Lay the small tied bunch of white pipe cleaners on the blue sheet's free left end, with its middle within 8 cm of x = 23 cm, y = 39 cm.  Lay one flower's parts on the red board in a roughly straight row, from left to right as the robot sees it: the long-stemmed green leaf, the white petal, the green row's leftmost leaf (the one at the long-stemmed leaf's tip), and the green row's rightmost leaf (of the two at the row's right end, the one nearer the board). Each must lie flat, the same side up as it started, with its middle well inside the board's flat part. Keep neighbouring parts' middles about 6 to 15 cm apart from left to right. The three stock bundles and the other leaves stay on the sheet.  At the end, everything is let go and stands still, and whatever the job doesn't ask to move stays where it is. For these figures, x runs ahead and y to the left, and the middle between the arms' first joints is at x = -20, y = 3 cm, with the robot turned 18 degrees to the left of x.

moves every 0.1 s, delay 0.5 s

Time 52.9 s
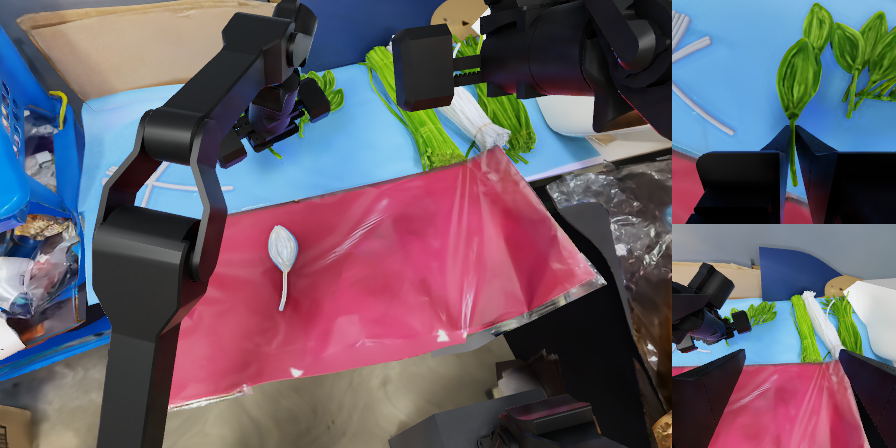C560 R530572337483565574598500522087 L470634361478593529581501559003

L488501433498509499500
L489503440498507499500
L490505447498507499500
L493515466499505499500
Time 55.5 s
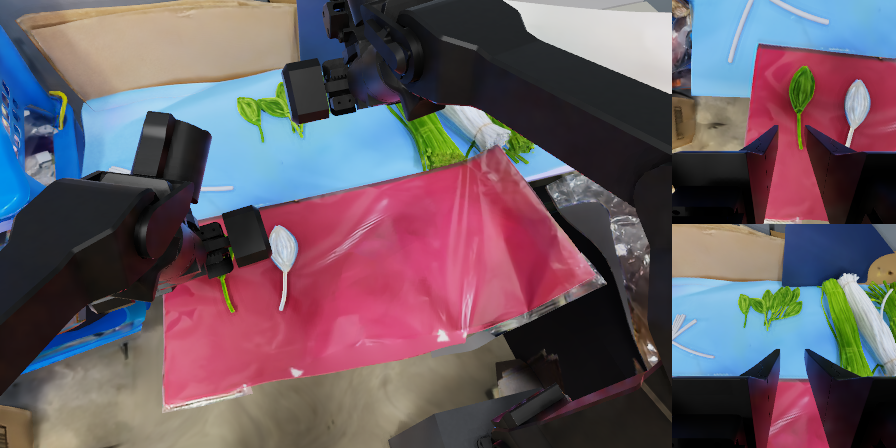C560 R501601356483575563596499527022 L452617304488593535594500534025

R453541532494498499500 L486471495504503501500
R464533525496499499500 L493487498
R474523518497499499500 L498495500
R487510510
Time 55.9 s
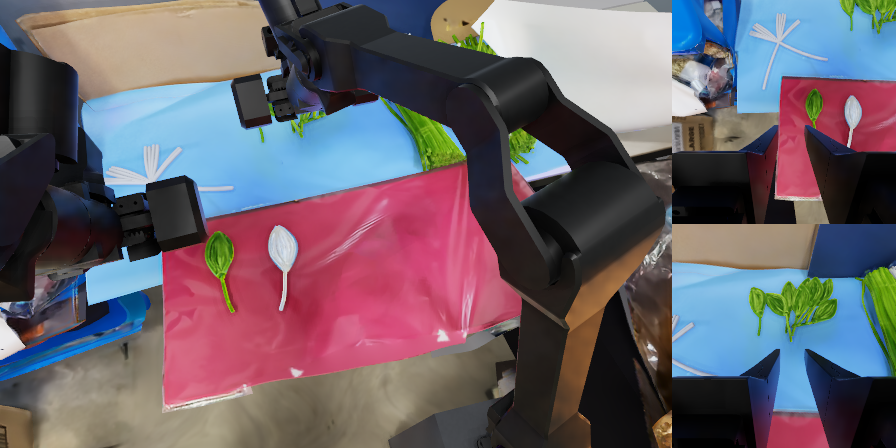C560 R482618369483581557595500530022 L441595301486588545596500528025

R495502503
hold
hold
hold
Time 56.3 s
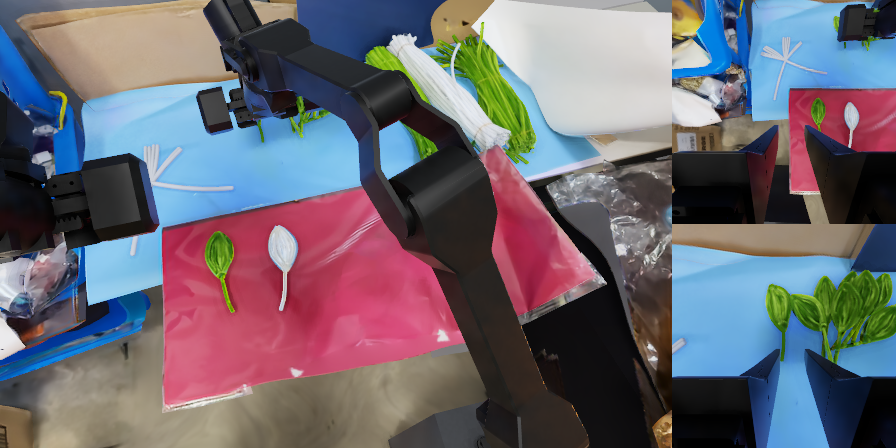C560 R468633379483585551595500531022 L437588300488587548597500525025

hold
R500507503
R498515505
R499520506500501500500
R499521506
R499517506500501500500
R499514505
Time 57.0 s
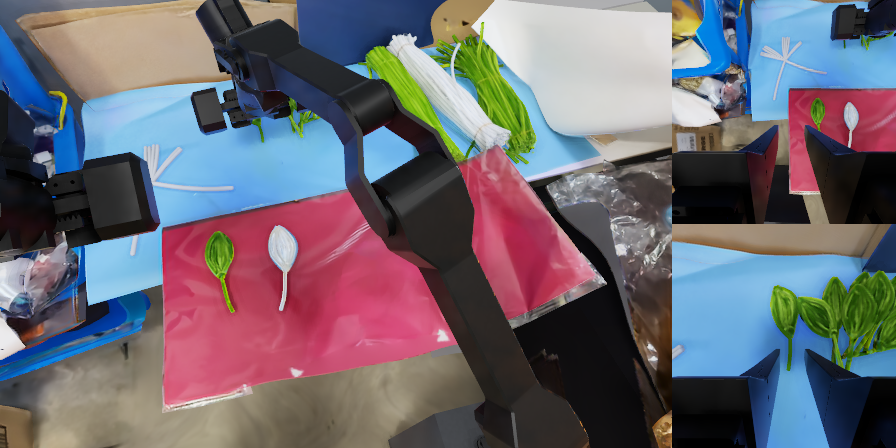C560 R467634380484585550595500531022 L437588300488587548597500525025

R499510503500501500500
R498507502
R499504501
hold
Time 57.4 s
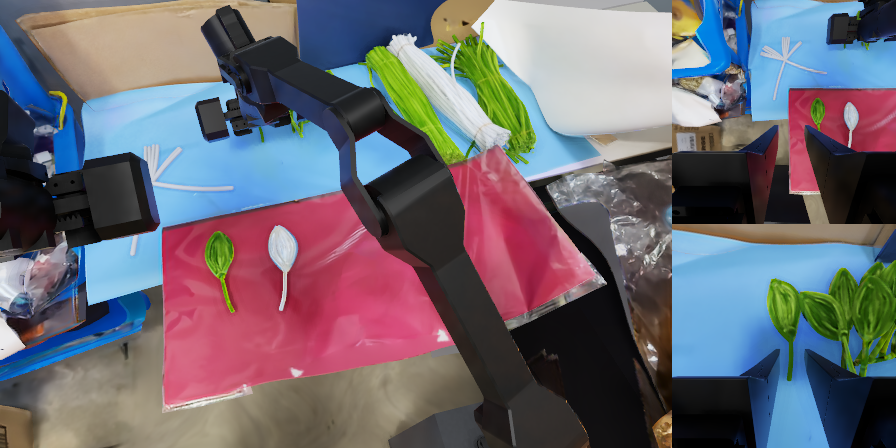C560 R466642382484585550595500531022 L437588300488587548597500525025

hold
hold
hold
hold
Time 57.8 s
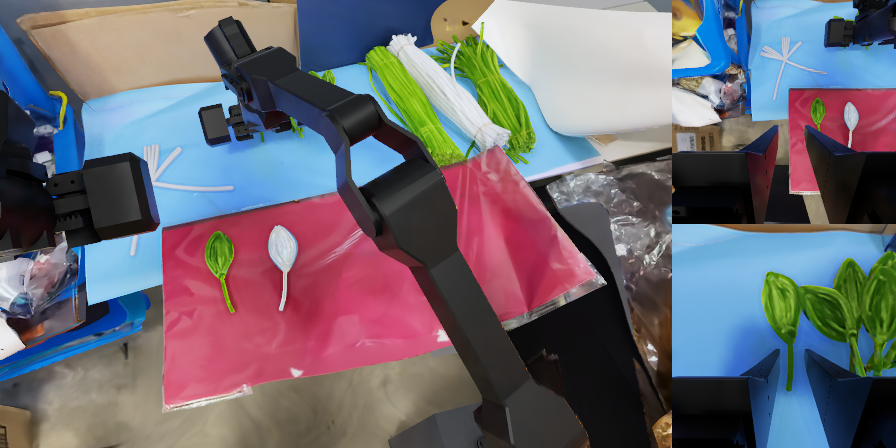C560 R466645383485585550596500529022 L437588300488587548597500525025

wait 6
R500500500499500500495
R500500500499500500495
R500499500500500500492
R500500500500500500495
R500501500500500500494
R501500501500501500495
R500500500500500500495
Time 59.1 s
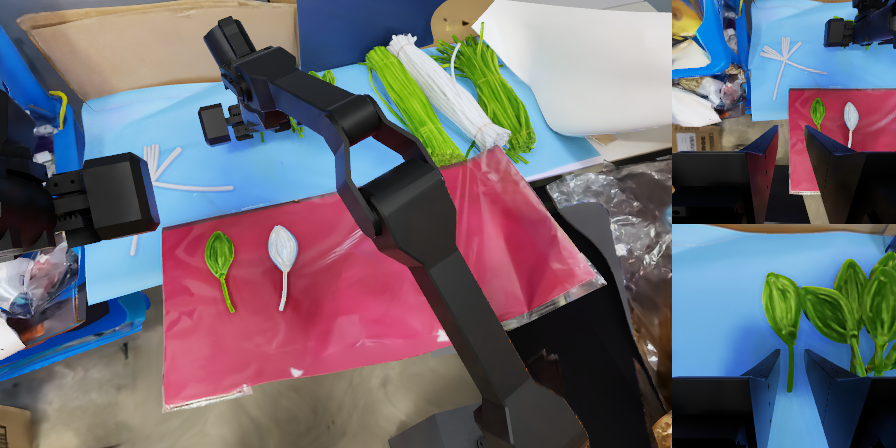C560 R466645383484585550596500530017 L437588300488587548597500525025

hold
hold
hold
R498496496500500500506
